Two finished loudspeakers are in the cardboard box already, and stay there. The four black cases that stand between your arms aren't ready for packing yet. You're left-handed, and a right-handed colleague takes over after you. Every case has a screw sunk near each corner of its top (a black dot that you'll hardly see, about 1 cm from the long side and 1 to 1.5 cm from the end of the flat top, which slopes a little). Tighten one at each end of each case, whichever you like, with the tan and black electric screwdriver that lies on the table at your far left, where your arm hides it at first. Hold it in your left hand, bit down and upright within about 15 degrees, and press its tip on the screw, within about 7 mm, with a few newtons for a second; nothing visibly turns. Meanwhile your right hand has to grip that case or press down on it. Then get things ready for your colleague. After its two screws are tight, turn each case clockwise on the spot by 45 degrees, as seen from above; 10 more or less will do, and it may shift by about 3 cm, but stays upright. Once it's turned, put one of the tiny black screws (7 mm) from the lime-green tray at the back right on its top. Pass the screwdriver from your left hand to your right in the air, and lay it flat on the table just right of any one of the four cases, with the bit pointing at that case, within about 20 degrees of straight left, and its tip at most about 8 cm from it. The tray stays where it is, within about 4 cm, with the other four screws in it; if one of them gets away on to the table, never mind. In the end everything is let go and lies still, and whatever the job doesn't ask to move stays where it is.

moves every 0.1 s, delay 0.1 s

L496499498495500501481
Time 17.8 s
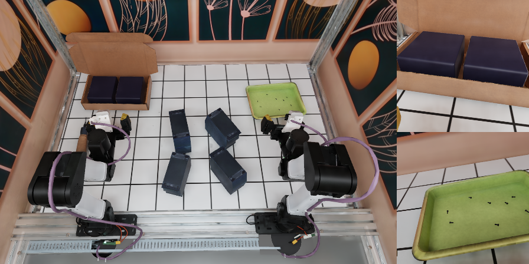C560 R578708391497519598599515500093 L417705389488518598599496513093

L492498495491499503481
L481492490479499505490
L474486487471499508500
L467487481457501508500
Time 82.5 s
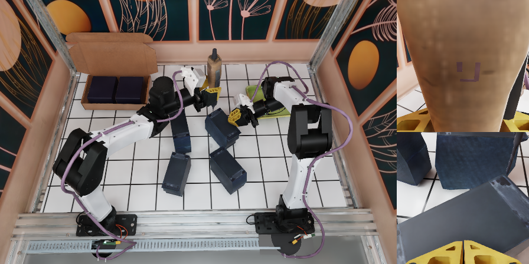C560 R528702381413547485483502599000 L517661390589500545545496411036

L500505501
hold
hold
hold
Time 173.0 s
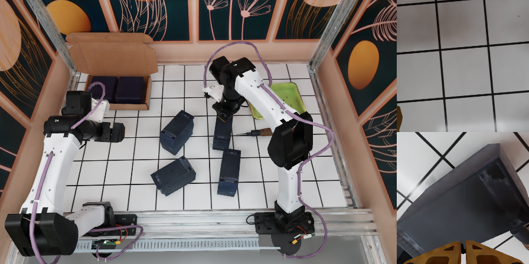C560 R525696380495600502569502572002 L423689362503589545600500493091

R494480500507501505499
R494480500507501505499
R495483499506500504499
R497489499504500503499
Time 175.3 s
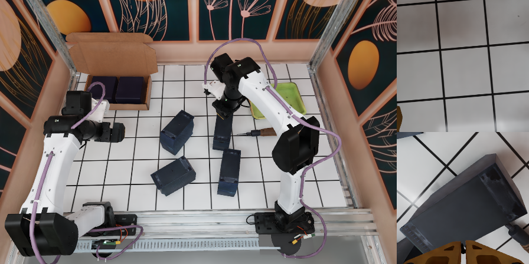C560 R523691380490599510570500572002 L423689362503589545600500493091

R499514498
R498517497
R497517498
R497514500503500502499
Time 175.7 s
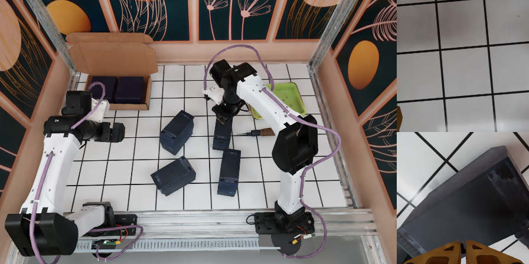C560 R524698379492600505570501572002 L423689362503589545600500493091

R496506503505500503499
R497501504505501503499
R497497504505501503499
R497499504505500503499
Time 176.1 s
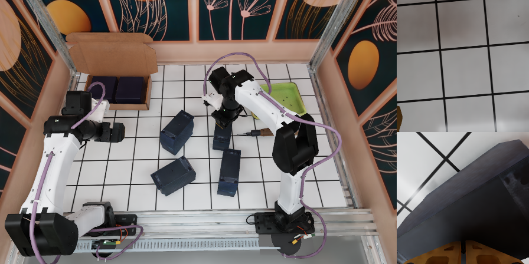C560 R524704378492600505569502572002 L423689362503589545600500493091

R497500504504500502499
R497500504503500502499
R497500503503500502499
R497500503503500501499
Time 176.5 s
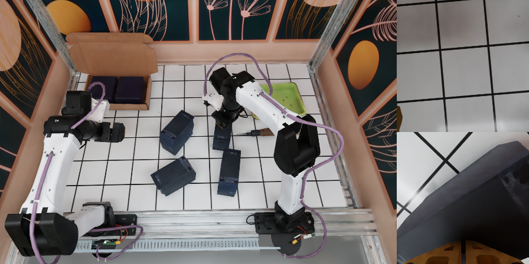C560 R524704378492599506570501572002 L423689362503589545600500493091

R497500503503500501523
R497500503502500501523
R498501504502500501516
R502501507503501500500
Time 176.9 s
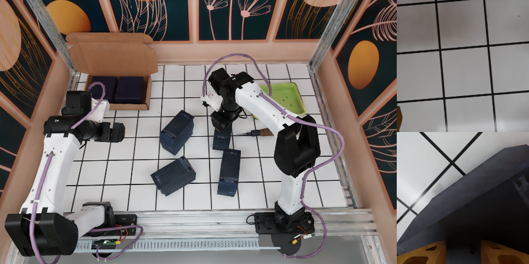C560 R522704377490599506569503573023 L423689362503589545600500493091

R502501506503501500500
R502501506503501500500
R502501506
R502501506
R502497506
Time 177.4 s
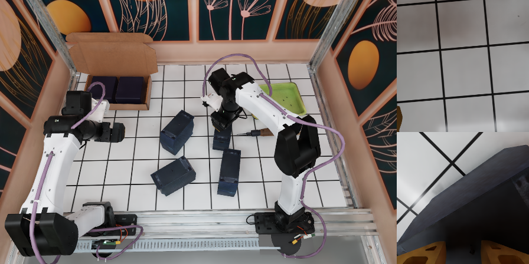C560 R522704377490599506569502573023 L423689362503589545600500493091

R502493506
R506483509502502499500
R509473512503502499500
R522465523503504500495
R539465527501506499495
R561475535499508497500
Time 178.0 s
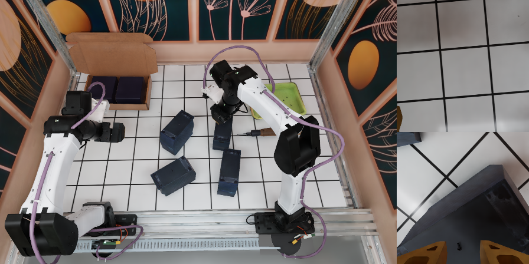C560 R523696383486598513571500570020 L423689362503589545600500493091

R572484538498507497500
R579493538499506497500
R580496537500506498500
R579500534500505499500
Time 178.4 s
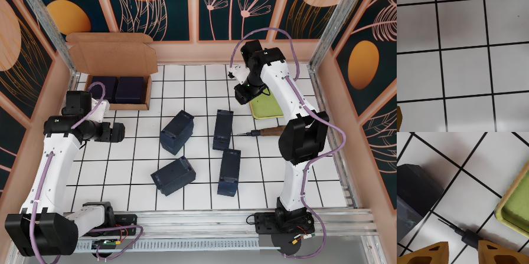C560 R546692399490598519581497559019 L423689362503589545600500493091

R577502534501504500500
R573515529499503500500
R569526525498502500500
R563542520495502500500
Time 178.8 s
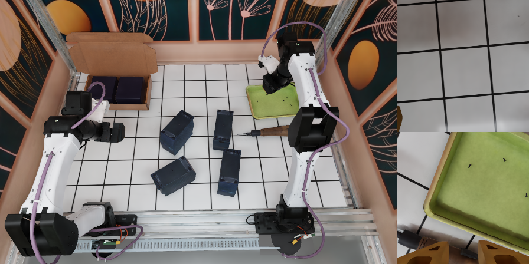C560 R572695412493597521587496550019 L423689362503589545600500493091

R559552521495501501500
R553555522497501501500
R550555522499501501500
R539544518501500501500
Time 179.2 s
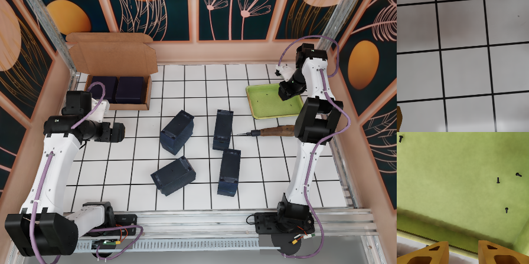C560 R592715416493599512590501544019 L423689362503589545600500493091

R530534517502499501500
R517519514504498501500
R509510511504498500500
R504502508504497500500
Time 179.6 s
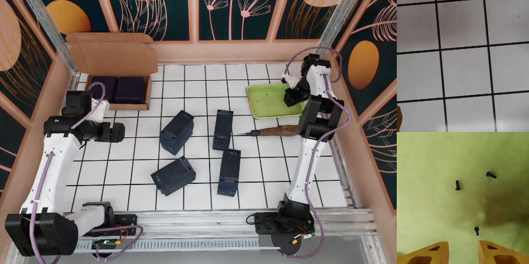C560 R600728419493599511591502542019 L423689362503589545600500493091

R502501503
hold
hold
R501499499
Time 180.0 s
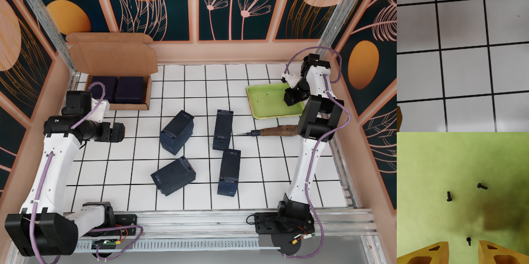C560 R601729421494599513591500542019 L423689362503589545600500493091

R501498499
R501498499
R502498499
R502498499
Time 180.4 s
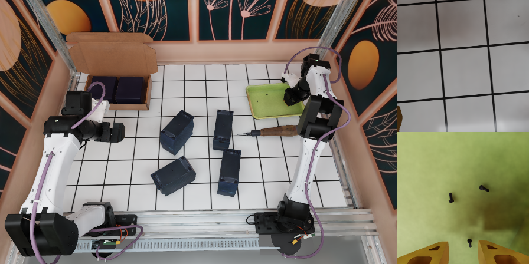C560 R600729421493599514590500544019 L423689362503589545600500493091

R503498500
R502498500
hold
hold
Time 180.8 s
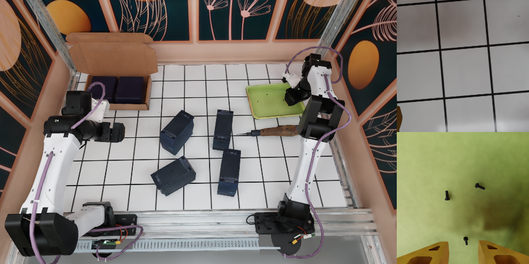C560 R601728421493599514590500544019 L423689362503589545600500493091

R499501498
R499502498
R499502497
R499502497
R499502498
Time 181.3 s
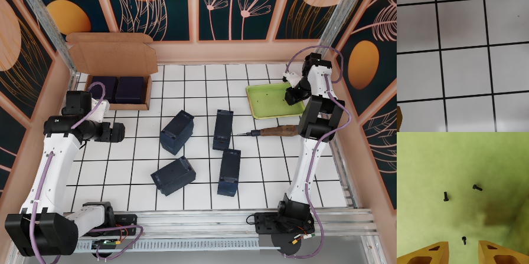C560 R601728421493599515590500544019 L423689362503589545600500493091

R499502498
R499502499
R499502499
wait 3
R499502500499498500500
R499503500499496500500
R500505500499492500500
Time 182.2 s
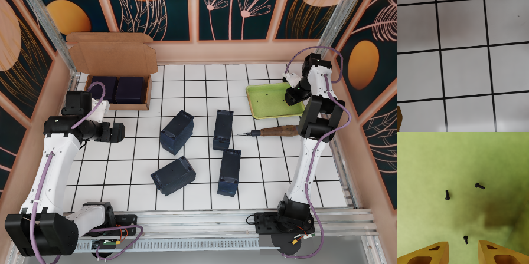C560 R601728421492599514590501545019 L423689362503589545600500493091

R500505501500489500500
R500506501501489500500
R500508500500489500500
R501509499500492500500
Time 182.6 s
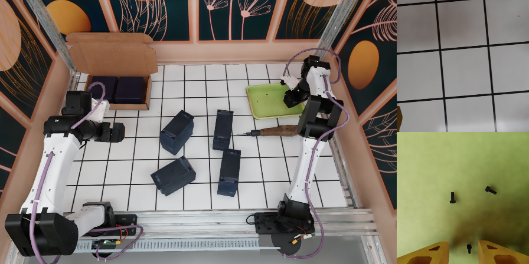C560 R601731420491599511586502552019 L423689362503589545600500493091

R501512497499495501500
R501512496498497501500
R501515495497498501500
R501514495497499501500
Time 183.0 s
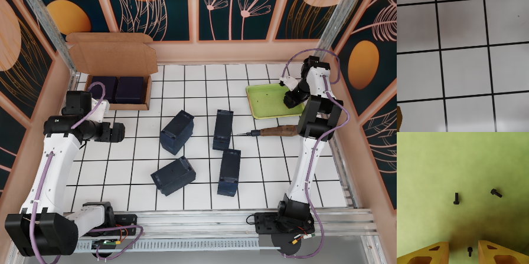C560 R601732420490599511583502556019 L423689362503589545600500493091

R501514495497499501500
R501514495497499501500
R501514495497499501500
R501514495497499501481
R501514495497499501481
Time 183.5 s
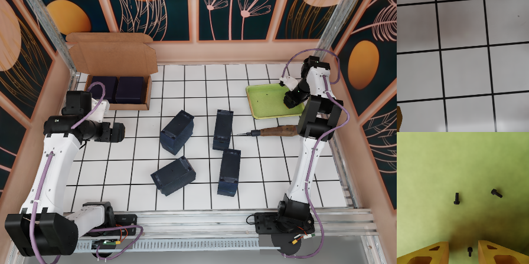C560 R601732420490599511583502556019 L423689362503589545600500493091

R499514495497499501495
R499514495497499500500
R499514495496499500500
R499514494496500500500
R499513495496500500499
R499514494496500500499
R499514495496500500499
R499514495496500500499
R499510495496500500499
R499507496496500500499
R499496498498500500499
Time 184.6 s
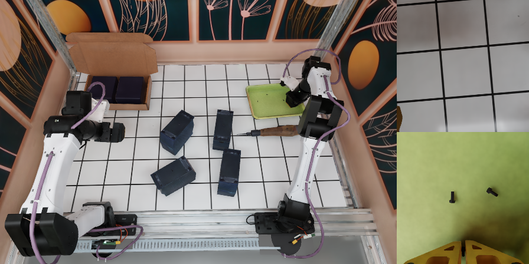C560 R601732420490599511583502556002 L423689362503589545600500493091

R499486499500500500499
R494469498504500499499
R490452497507500498499
R478433491510500498499
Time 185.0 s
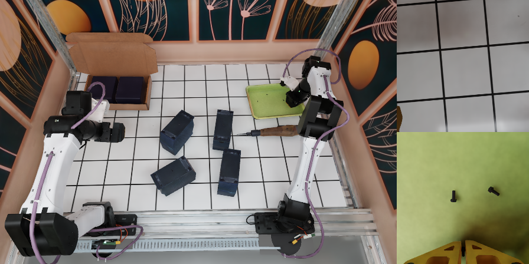C560 R601732420490599510583503556002 L423689362503589545600500493091

R468413487512500498499
R453398483512500498499
R443394480511501499499
R438409466505502500499
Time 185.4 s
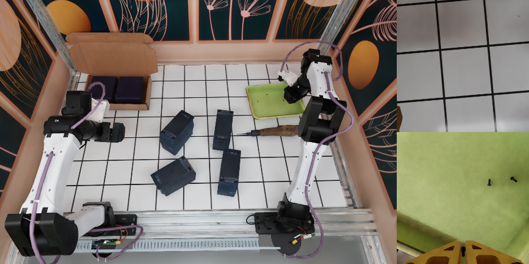C560 R592715416490598515581499558002 L423689362503589545600500493091

R438423456501503500499
R438440446499505500499
R438452439499505499499
R440464431499506498499
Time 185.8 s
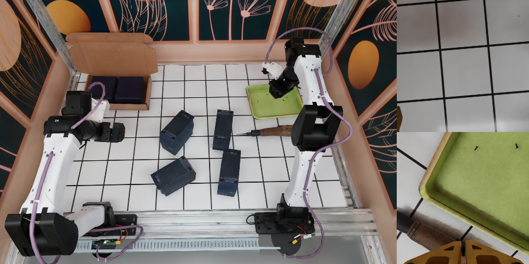C560 R571697405488598513580502560002 L423689362503589545600500493091

R442469431501506498499
R446474430503507497499
R449476432505508497499
R454478431507509498499
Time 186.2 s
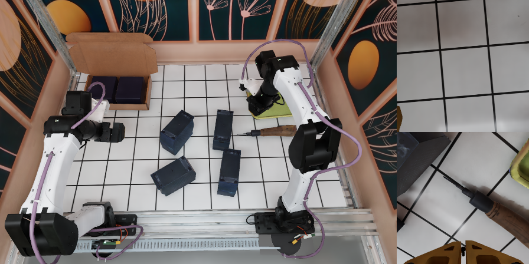C560 R552694384488599505579507562002 L423689362503589545600500493091

R457478432508509498499
R462480434510510499499
R465482435510510500499
R475487445510511501499
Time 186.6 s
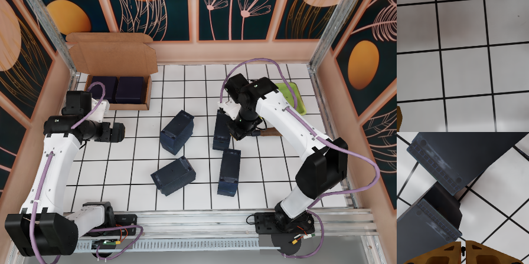C560 R532693356492600502578505563002 L423689362503589545600500493091

R482489457510511501499
R491491477510511502499
R496492490510510503499
R501490501510509504499
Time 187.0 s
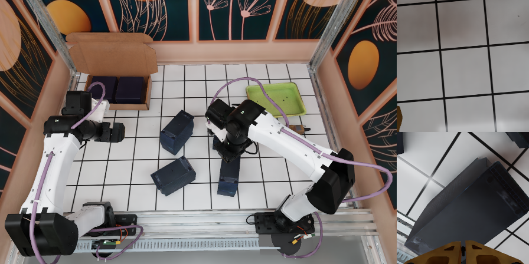C560 R525694340495600502579503561002 L423689362503589545600500493091

R501487506511507504499
R500485507511504505499
R500484507511503505499
R499484507511502505499
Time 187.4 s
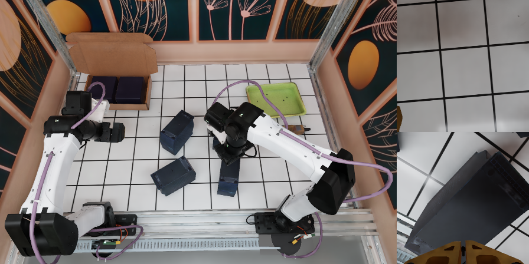C560 R526695339497600502582502557002 L423689362503589545600500493091

R499484507511502505499
R500486506510502505499
R500491504507502503499
R500496503503501501499
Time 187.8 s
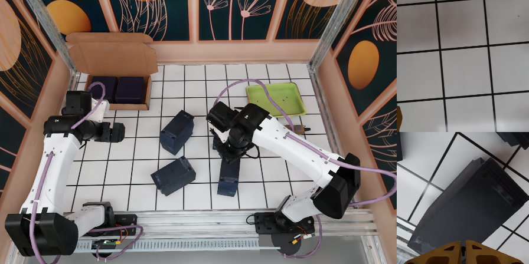C560 R526691340493599509583501556002 L423689362503589545600500493091

hold
R499502501
hold
hold
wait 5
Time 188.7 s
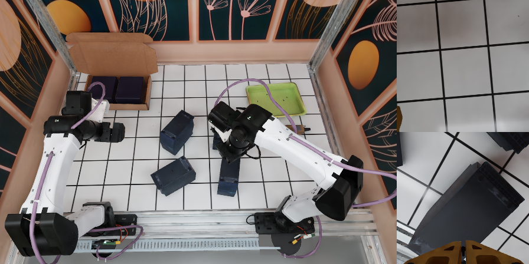C560 R526691340493599511583500555002 L423689362503589545600500493091

hold
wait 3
R500503498
R501506497
R502514496
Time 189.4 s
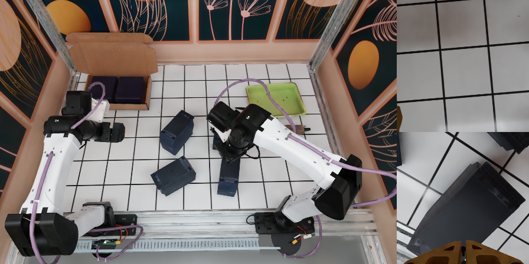C560 R526691340493599511583500555002 L423689362503589545600500493091

R503519494
R502521494
R500519495502500503499
R498513498504500505499
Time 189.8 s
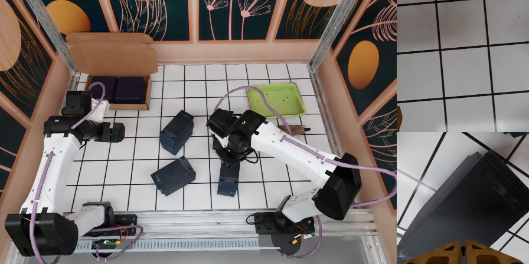C560 R528699339497600508583498556002 L423689362503589545600500493091

R497509500504500505499
R496504501504500505499
R496502501503500504499
R497500500503501504499
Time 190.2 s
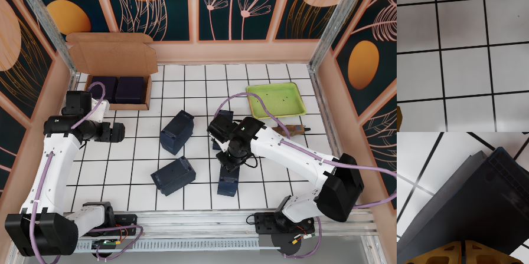C560 R528704338496600509583499556002 L423689362503589545600500493091

R498501499502500503499
R499501498502500503499
R499501498
R500501498501500502523
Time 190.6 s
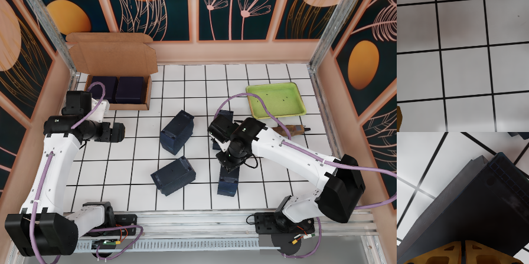C560 R527704339494599510583499556002 L423689362503589545600500493091

R500501498501500501523
R500501497500500501516
R500502496
R500501496
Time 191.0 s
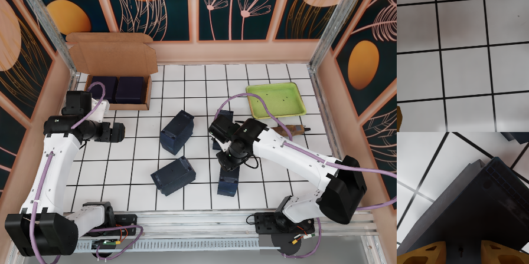C560 R527704340493599513583499556023 L423689362503589545600500493091

R500501496
R500501496
R500501496
R500498496
R501494496
R502483496498499502500
R503471496497499505500
R509452495498495515500
R515436496500492525500
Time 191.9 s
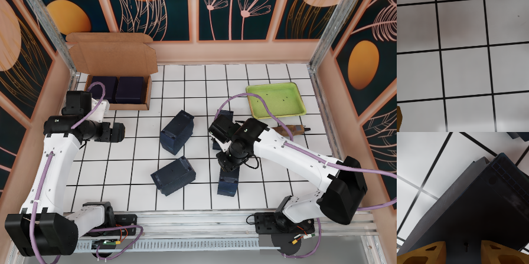C560 R527702339490599511583502556023 L423689362503589545600500493091

R524434494507487537500
R525440489514480544500
R521461485527475544500
R514478484539471543500
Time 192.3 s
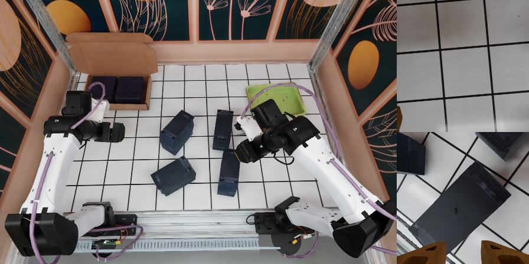C560 R537685339456588519577526559023 L423689362503589545600500493091

R504485489549472536500
R498479497557475531500
R493473500553478521500
R492471500546481514500
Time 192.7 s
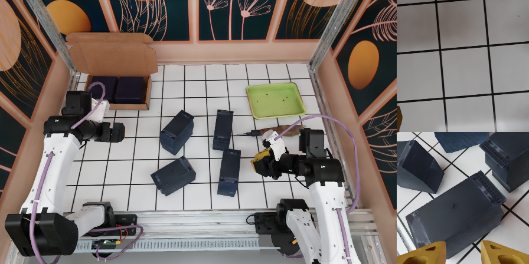C560 R544688335428557539560524576023 L423689362503589545600500493091

R493473501533486508500
R494477500523489505500
R495480500515493503500
R497484500511495502500
